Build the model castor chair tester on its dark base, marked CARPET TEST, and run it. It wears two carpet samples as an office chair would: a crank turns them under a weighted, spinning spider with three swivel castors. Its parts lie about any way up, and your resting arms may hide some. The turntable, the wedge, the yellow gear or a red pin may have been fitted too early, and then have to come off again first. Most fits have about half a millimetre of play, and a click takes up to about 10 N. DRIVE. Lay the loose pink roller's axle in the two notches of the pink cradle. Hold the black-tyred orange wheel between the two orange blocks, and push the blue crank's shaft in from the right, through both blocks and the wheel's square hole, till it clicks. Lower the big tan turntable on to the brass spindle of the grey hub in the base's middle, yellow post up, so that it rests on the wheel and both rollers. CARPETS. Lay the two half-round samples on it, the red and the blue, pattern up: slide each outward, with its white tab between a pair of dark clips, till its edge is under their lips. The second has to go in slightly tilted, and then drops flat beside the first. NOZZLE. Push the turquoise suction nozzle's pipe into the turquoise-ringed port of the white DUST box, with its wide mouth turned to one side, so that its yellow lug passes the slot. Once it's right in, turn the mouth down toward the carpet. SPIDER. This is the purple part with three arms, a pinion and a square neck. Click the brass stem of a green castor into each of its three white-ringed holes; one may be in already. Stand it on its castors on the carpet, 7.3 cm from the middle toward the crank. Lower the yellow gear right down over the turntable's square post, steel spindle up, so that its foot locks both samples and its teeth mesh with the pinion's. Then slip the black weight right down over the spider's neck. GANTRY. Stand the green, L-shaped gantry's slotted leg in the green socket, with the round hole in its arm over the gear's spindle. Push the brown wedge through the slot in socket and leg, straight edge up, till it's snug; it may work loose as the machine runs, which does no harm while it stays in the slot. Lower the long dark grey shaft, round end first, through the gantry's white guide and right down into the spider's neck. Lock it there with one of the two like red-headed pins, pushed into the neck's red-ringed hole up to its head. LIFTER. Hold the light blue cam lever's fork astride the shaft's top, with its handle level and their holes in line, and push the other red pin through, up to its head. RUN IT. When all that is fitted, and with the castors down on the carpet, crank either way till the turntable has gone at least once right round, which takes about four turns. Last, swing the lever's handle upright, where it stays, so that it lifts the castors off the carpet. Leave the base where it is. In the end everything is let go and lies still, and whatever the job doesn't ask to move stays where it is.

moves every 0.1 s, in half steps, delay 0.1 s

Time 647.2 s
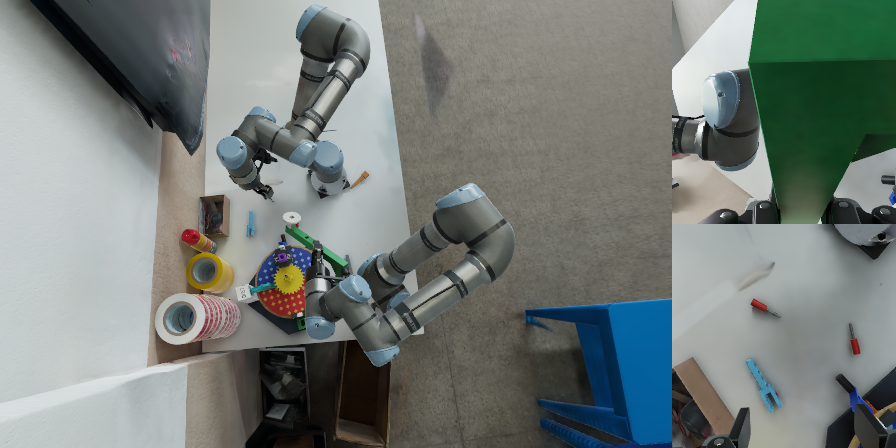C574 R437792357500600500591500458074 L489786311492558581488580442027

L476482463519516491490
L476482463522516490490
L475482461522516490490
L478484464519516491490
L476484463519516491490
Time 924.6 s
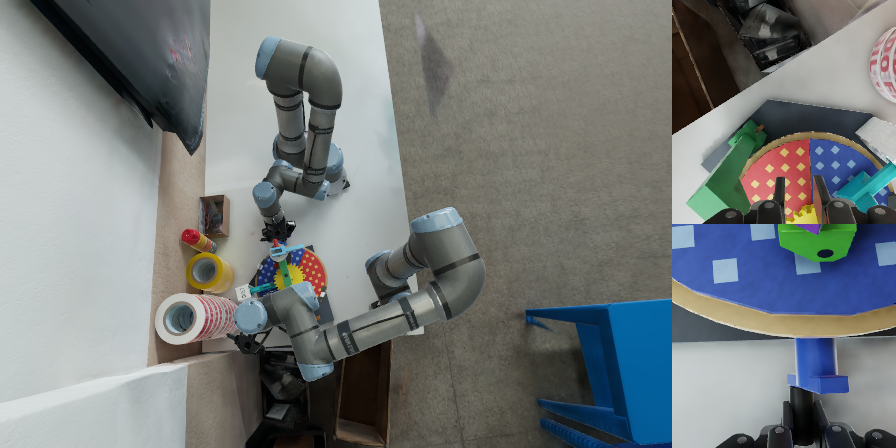C574 R452853330508596473405500470017 L457792253500600501409500542023

R500500500500500500514
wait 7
R499486504
R498472508
R495438517
R491408522
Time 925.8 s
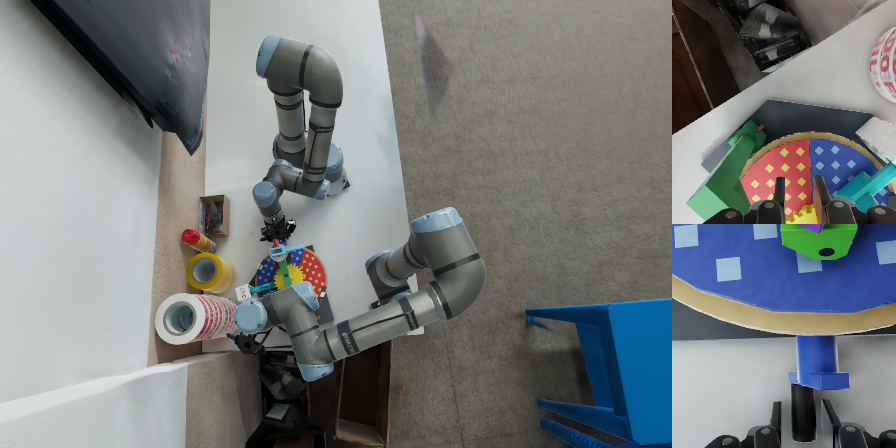C574 R453852331508596474405500470031 L457792253500600501409500542023

R492418520
R493438515
R497462510
R498480506
R497488501
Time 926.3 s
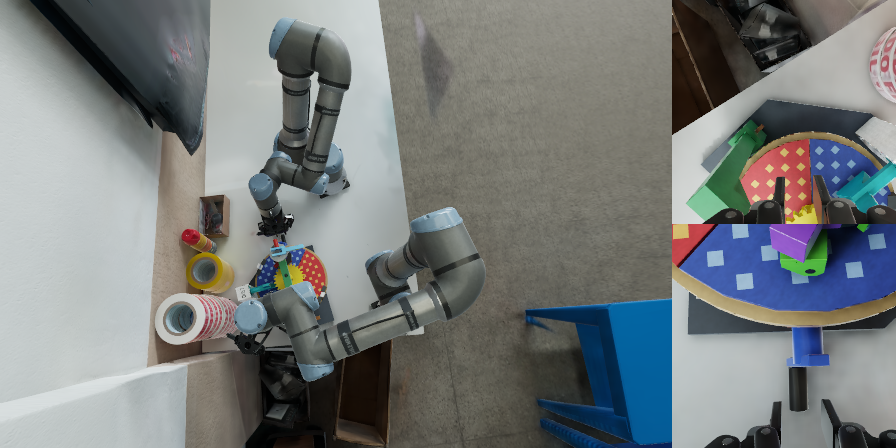C574 R452842333508596474405500470031 L457792253500600501409500542023

R498494499
R498496499
hold
hold
hold
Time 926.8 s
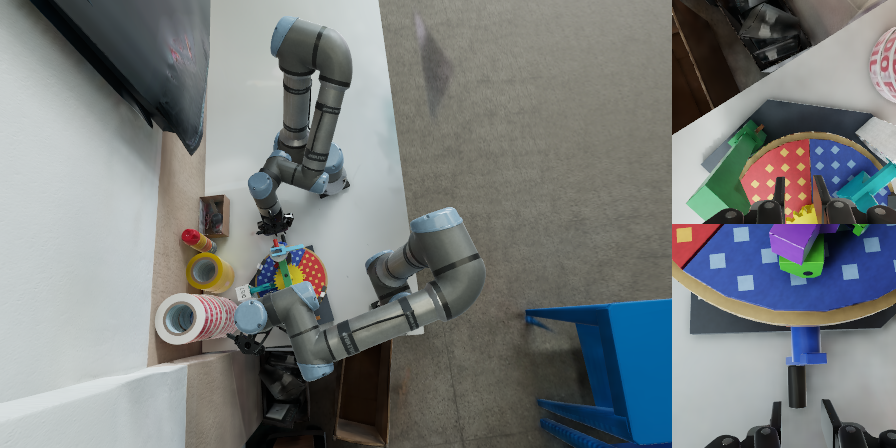C574 R451841333508596473405500470031 L457792253500600501409500542023

hold
L503494509497502503507
L509488519496506507507
L512482527493510510507
L517478533489512513507
L518476535489514513500
L518478535488514513500
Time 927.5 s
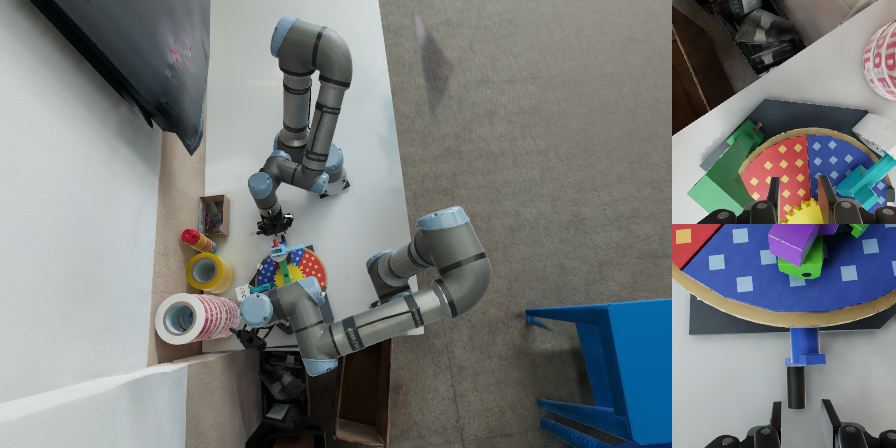C574 R451841333508596473405500470031 L458790256496600498411498545030

L518478537488514513500
L518478537488514513500
L520478538487514515500
L519478540487514515500
L519478540487514515500
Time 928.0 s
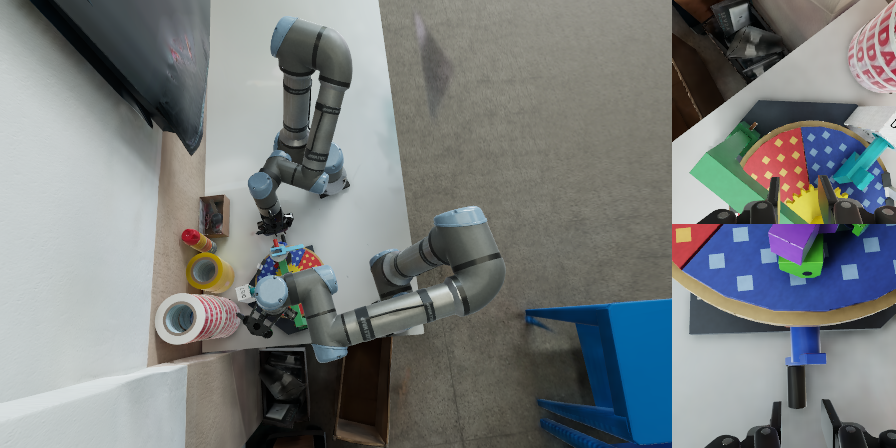C574 R451841333508596473405500470031 L461787261489599492415495552030

L518480535489514513500
R498492508502502501500 L517482533489512513500
R493484517 L518484531490512512500
R488476524504506501500 L516486530490512512500
R485470529504506501500 L516486530490512512500
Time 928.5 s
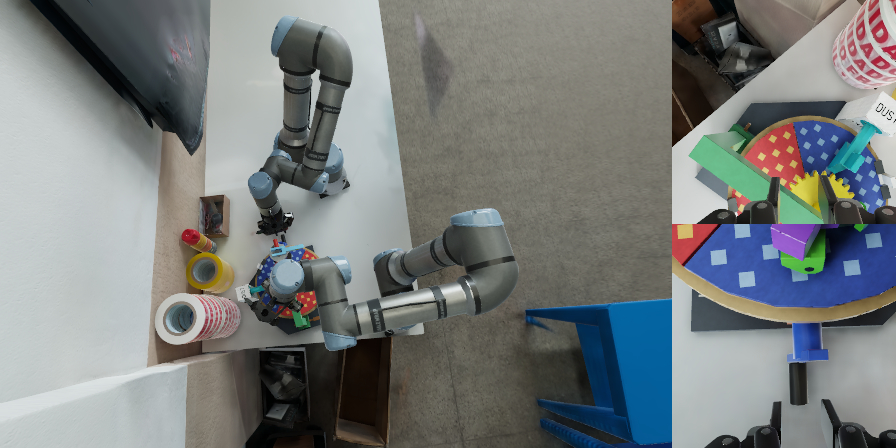C574 R451841334508596474404500471031 L464784266481597487419492558030

R482468532504508501500 L516486530490512512500
R481466534504508501500 L516486530490512512500
R481466534504508501500 L516488530491512510500
R484470531504506501500 L512488527491510510500
R484470531504506501500 L512490527491510510500
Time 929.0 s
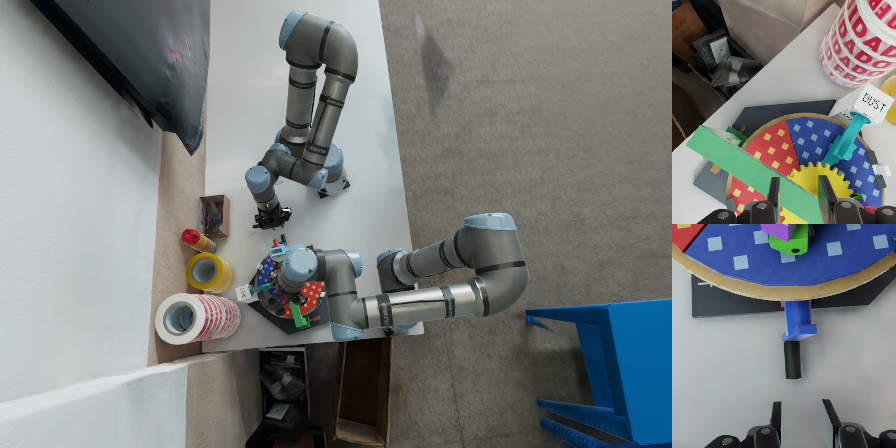C574 R449837339507597476403500474031 L466782271475595484423491563030

R484470531504506501500 L512490527491510510500
R484468531504506501500 L514490528491510510500
R483466533504506501500 L514490528491510510500
R483466533504506501500 L514490528491510510500
R481466534504506501500 L514490529490510512500
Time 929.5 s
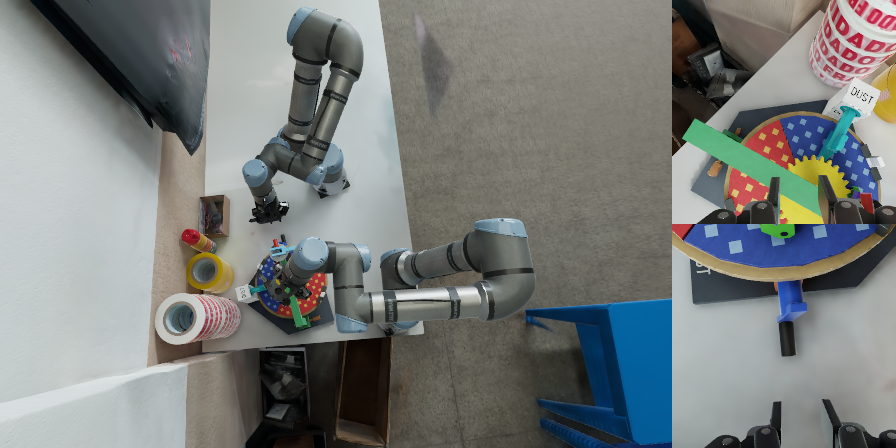C574 R447832344506597478403501477031 L468781275469593481427490568030

R481466534504508501500 L516490530492510512500
R484470531504506501500 L512492527493510510500
R484470531504506501500 L514492528493510510500
R484468531504506501500 L512492527493510510500
R483468533504506501500 L514492528491510510500
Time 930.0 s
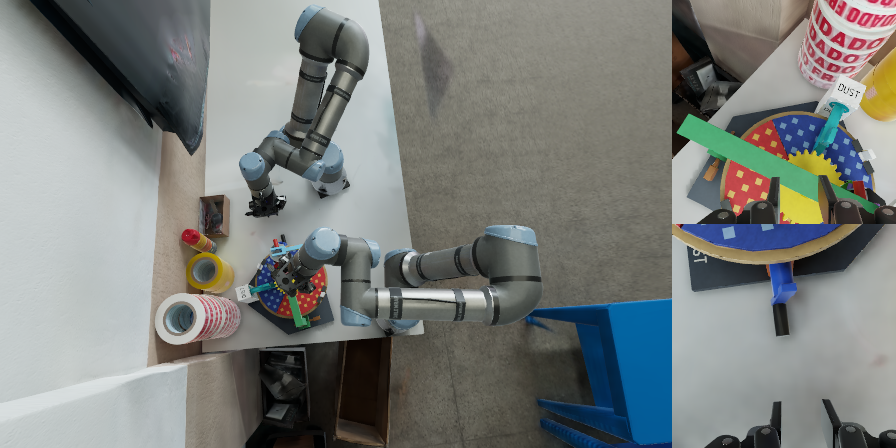C574 R445828349505598480402501480031 L470779279463590478431489572030

R483466534504508501500 L514492528491510510500
R483466534504508501500 L516494528491510510500
R481466534504508501500 L516494530490510512500
R481466534504508501500 L516494530490510512500
R484470531504506501500 L512494527493510510500
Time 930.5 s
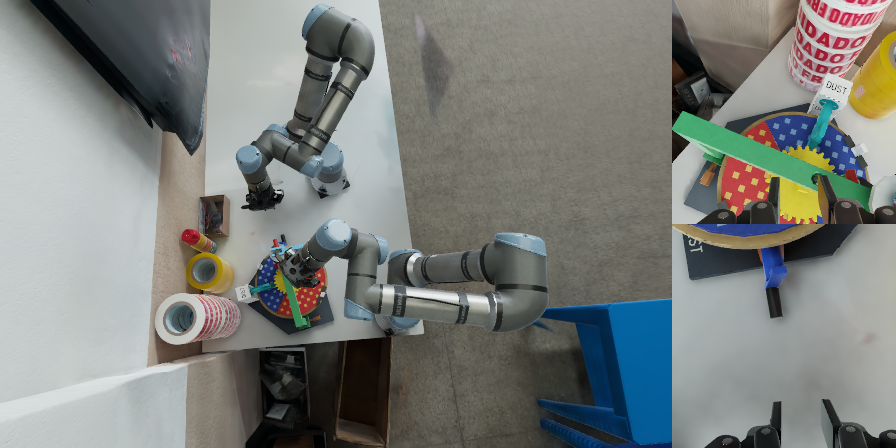C574 R442824354504598483401501484031 L472778283457587476436489576030

R484468531504506501500 L513494525493510510500
R484468531504506501500 L513494525493510510500
R483468533504506501500 L514496528491510510500
R483466534506506502500 L514496528491510510500
R483466534506506502500 L516496530490510512500
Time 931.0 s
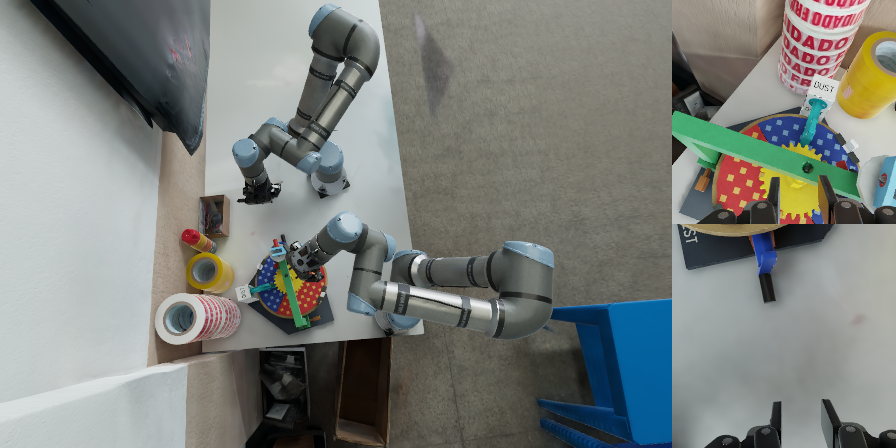C574 R440819359503599485401501488031 L474777287451584475440489580030

R482466536506508502500 L516496530490512512500
R482466536504508501500 L516496530490512512500
R484470531504506501500 L512496527491510510500
R484470531504506501500 L512498527493510510500
R484468531504506501500 L512498527493510510500
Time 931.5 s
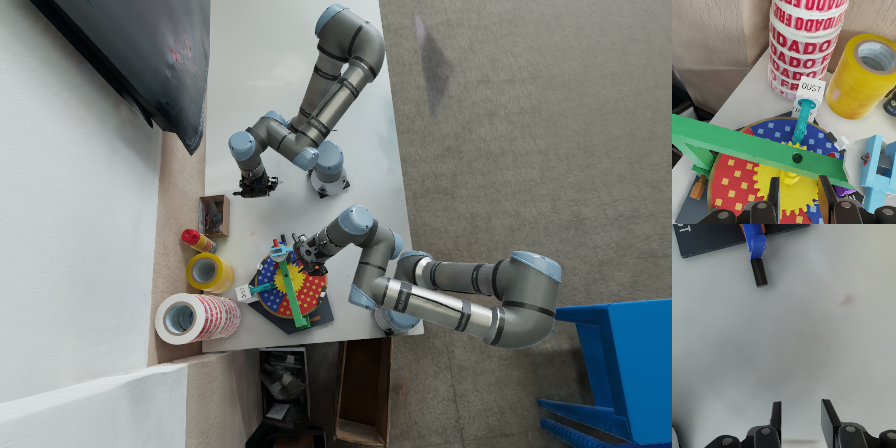C574 R438815364502599488400501491031 L476777292445580474446490583030

R483468533504506501500 L514500528493510510500
R483466534504506501500 L514500528491510510500
R483466534504508501500 L516500528491510510500
R482466536504508501500 L516500530490510512500
R482466536504508501500 L516500530490510512500
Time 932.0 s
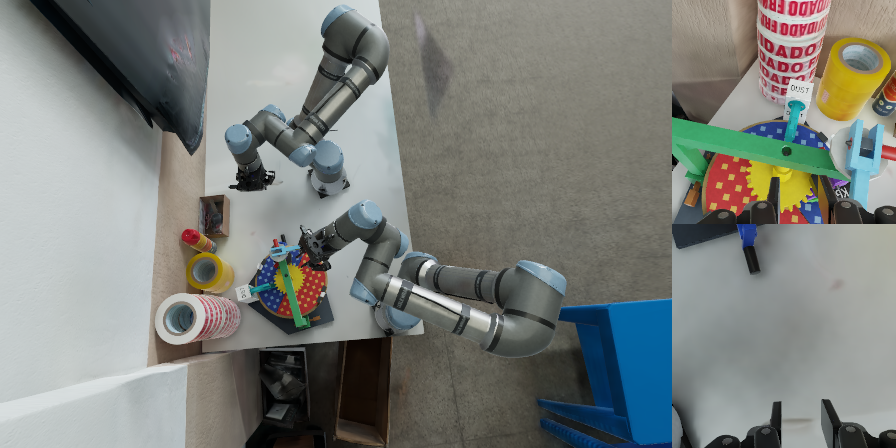C574 R436811369502599490400501494031 L478776295441576473450491586030

R483468533504506501500 L512500527491510510500
R484468531504506501500 L512500527491510510500
R484470531504506501500 L512502527491510510500
R483468533506506502500 L514502528491510510500
R483468534506506502500 L514502528491510510500
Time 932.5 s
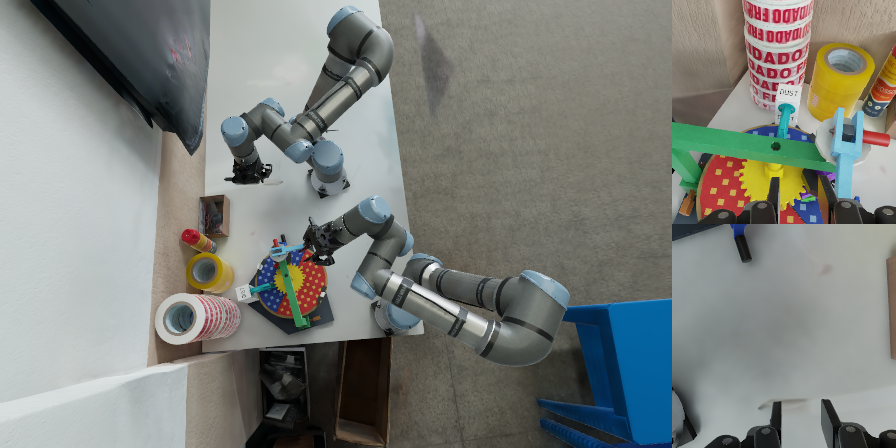C574 R434806374501600492400501498031 L480776300435571473456493589030

R482468536506506502500 L516504530491510510500
R482466536504508501500 L516504530491512510500
R483468534504508499500 L516504530493512510500
R484470531504506499500 L512502527493510510500
R485472529504506499500 L513504525493510510500
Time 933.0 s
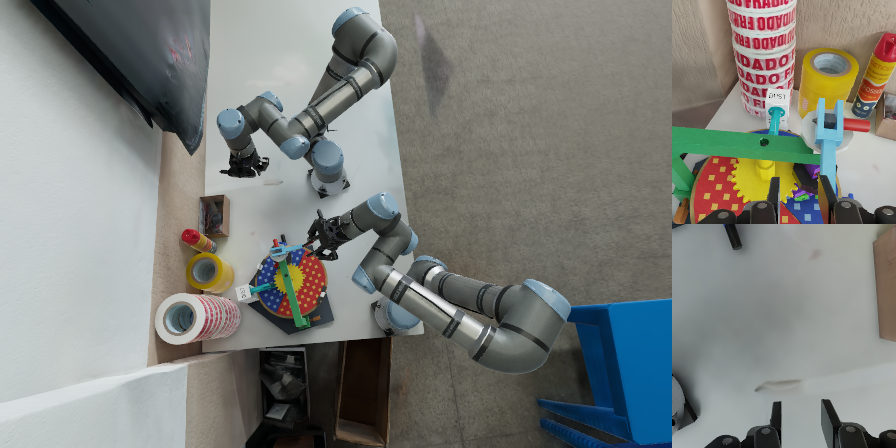C574 R431802379500600494400500501031 L482777304430566473461495592030

R485474527504506501500 L512504523493508508500
R486476525504504501500 L510504520493508508500
R488478524 L510504520494508506500
R489480522504504501500 L509504518494506506500
R490482520 L509504518494506506500
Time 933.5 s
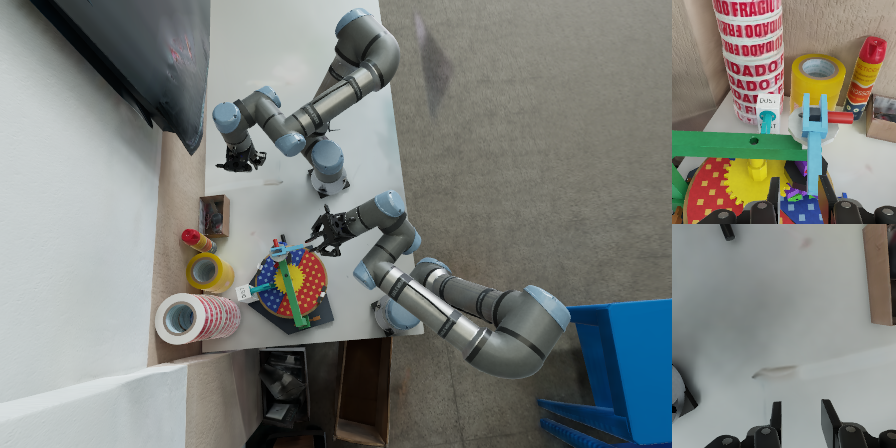C574 R429798383500600497400500504031 L484777308426562475465497594030

R490482518 L508504515494506505500
R491484516502504501500 L507504513496504505500
R491484514 L507502513496504505500
R491486514 L505502510497504503500
R494488513 L505502510497504503500
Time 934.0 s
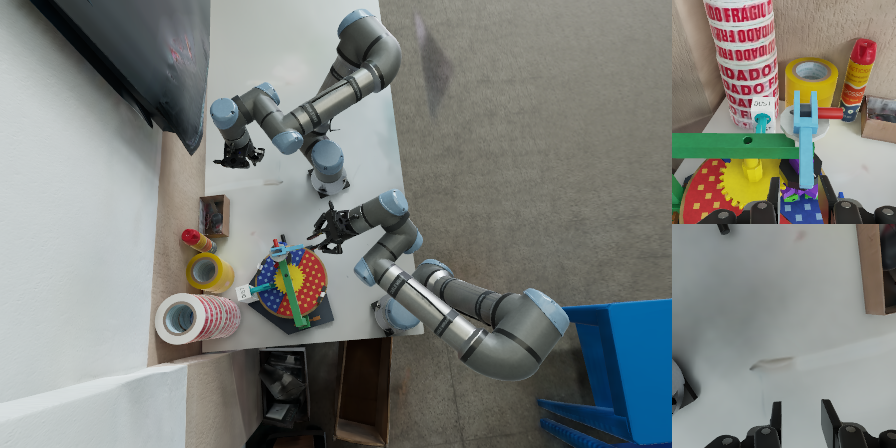C574 R428796386500600498400500506031 L485778310423559475468498595030

R494488511502502501500 L505502510
R494490511 L504502508497504503500
R495490509 L504502508
R495492509 L505502506
R494492506 L503502505
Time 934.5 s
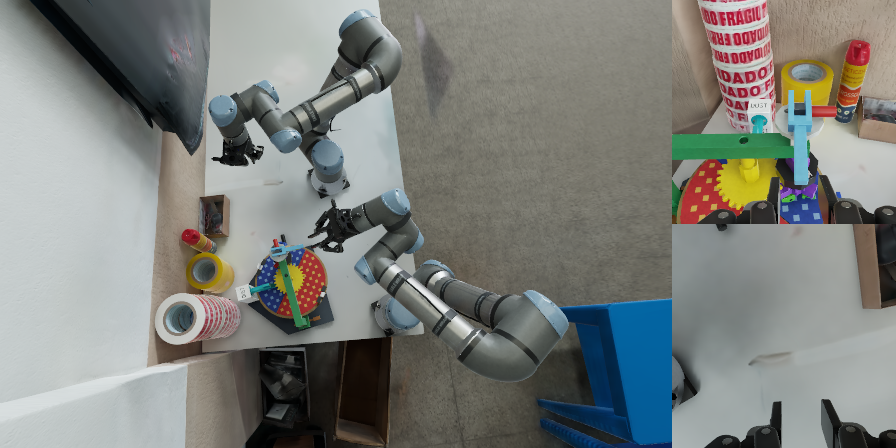C574 R428794388500600499400500507031 L486778311422557476470499595030

R494492506502502501500 L503502505497502501500
R494492506 L503502505
R496492507 L503502505
R496492507 L503502505497502501500
R496492507 L503502505
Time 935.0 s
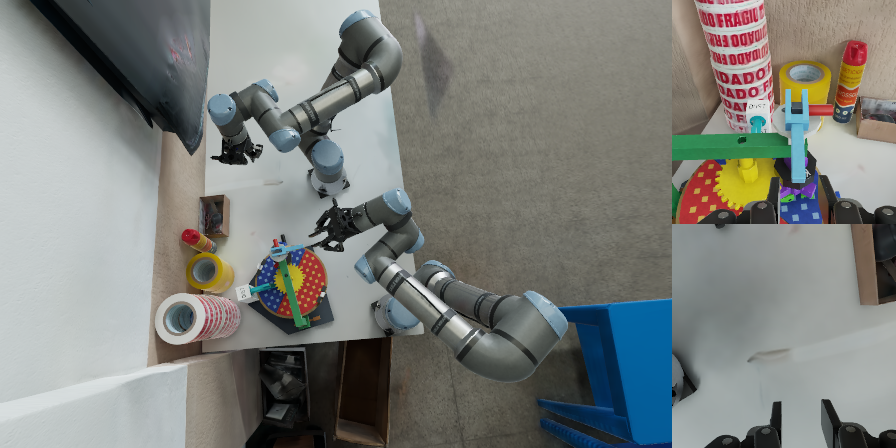C574 R427793389500600500400500507031 L486778312421557476471500596030

R496494507 L503502505497502503500
R496494507 L503502505
R496494507500502500500 L505502506
R496494505 L503502505
R497494503 L503502505
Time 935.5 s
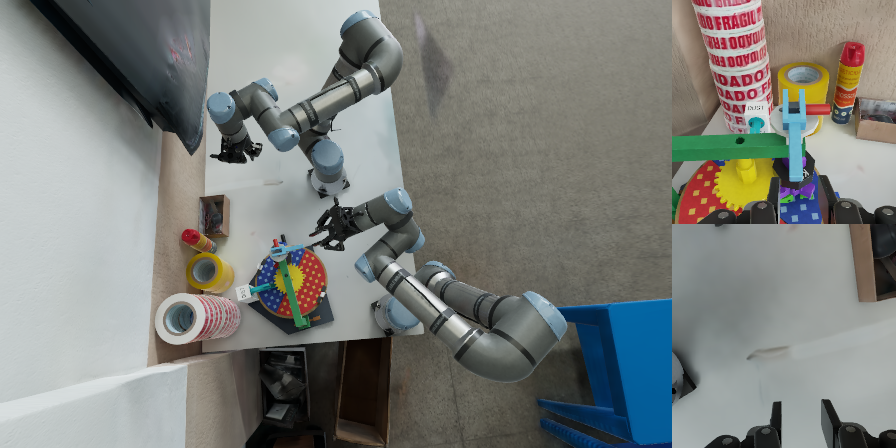C574 R427793390500600500400500508031 L487778313420556476471501596030

R497496501
R497496501
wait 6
L491506495
L480512492500502500500
L470518489
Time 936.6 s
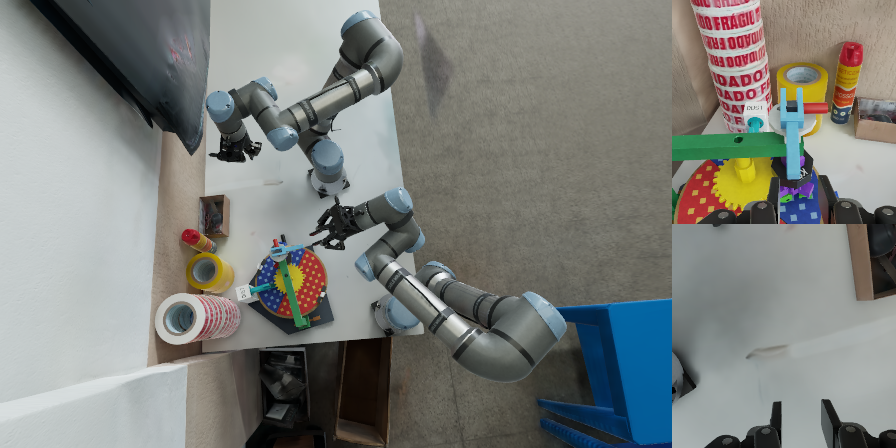C574 R426792390500600500400500509031 L487778313420555476471501596030

L464522487
L468520488
L468520488
L470520489
L471520491497500501500
